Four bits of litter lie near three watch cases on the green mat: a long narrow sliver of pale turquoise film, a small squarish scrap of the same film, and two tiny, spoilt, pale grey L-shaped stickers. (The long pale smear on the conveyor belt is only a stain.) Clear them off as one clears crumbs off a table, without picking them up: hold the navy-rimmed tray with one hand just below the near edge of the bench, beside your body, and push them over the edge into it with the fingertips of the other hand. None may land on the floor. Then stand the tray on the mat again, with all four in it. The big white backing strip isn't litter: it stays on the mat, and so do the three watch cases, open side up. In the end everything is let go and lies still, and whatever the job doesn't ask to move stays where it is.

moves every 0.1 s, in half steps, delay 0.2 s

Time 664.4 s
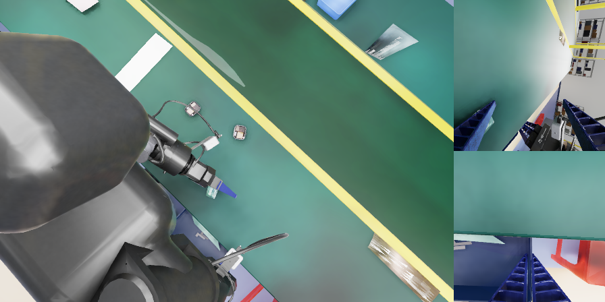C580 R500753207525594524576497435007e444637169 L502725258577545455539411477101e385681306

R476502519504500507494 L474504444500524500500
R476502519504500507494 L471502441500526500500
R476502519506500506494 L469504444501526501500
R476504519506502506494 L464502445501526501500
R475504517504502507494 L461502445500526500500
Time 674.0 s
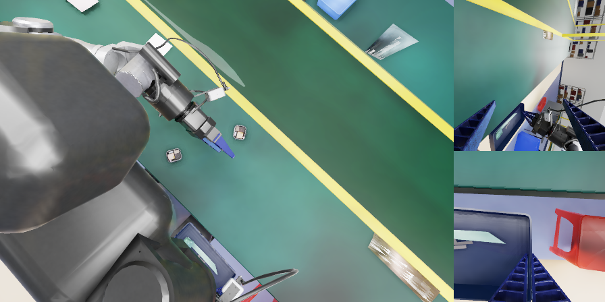C580 R498741191522594526575500434007e457615157 L502700286571545445535411472101e390668341

R527442524 L510496541500490500500
R526456522 L507498530500492500500
R533482529 L503500511
R543496542
R556496555
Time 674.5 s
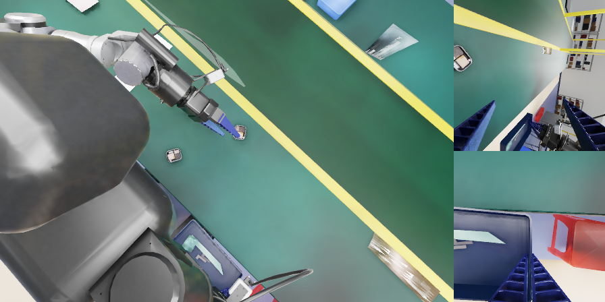C580 R503729195522594526575500434007e459606157 L504698296575545452538411475101e388666343

R554498553
R556498555
R556498555
R556498555
R554498553
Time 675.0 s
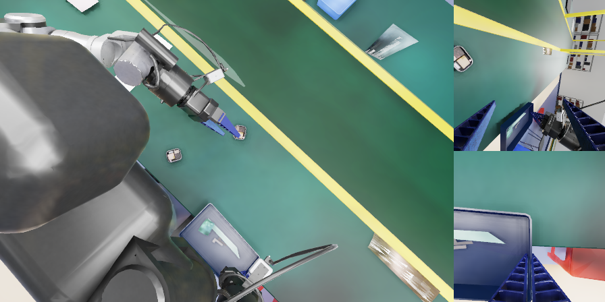C580 R515729207522594525575500434007e465619156 L504698296575545452538411475101e388666343

R554498553
R551498548
R543500542
R534502534
R527502527
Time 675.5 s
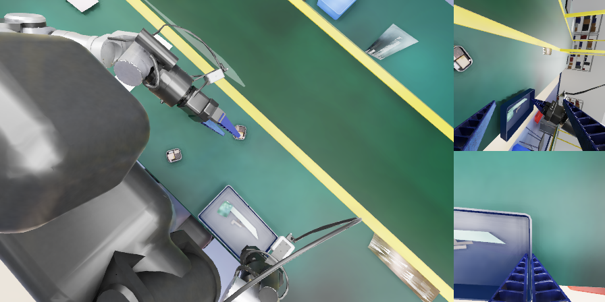C580 R528729219522594526575500434007e477634157 L504698296575545452538411475101e388666343

R520500520
R511508511
R506516506
R503518503
R503516503
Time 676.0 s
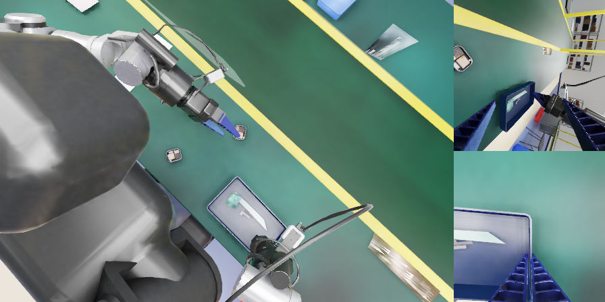C580 R534730225522594526576500434007e485640159 L504698296575545452538411475101e388666343

R503514503
R504514504
R504512504
R501508501
hold
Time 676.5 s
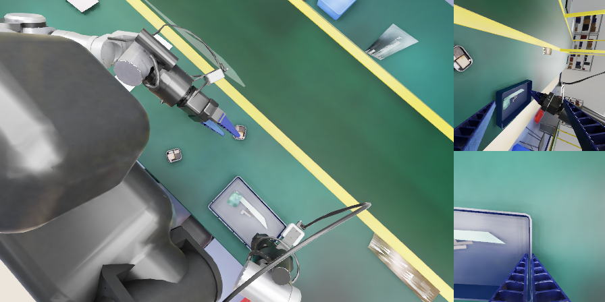C580 R535734226522594526576500434007e485642160 L504698296575545452538411475101e388666343

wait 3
R500502500
R500504500
R500504500500500500524
R500502500500500500524
R500500500500500500517
hold
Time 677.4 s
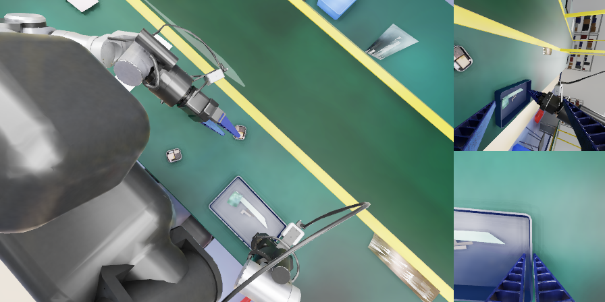C580 R535735226522594526576500435027e485643160 L504698296575545452538411475101e388666343

hold
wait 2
R500472500
R500442500
R518420490
R534412483
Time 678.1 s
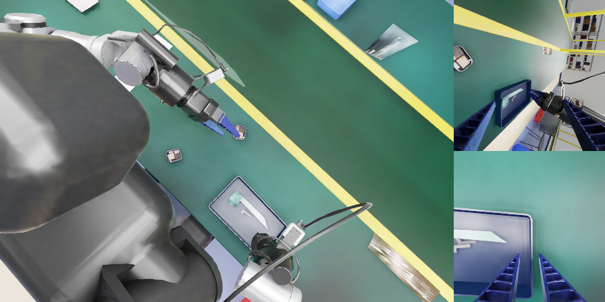C580 R535731226522594526575501434030e486641160 L504698296575545452538411475101e388666343

R544416479
R544422479
R528454486
R511486494
hold
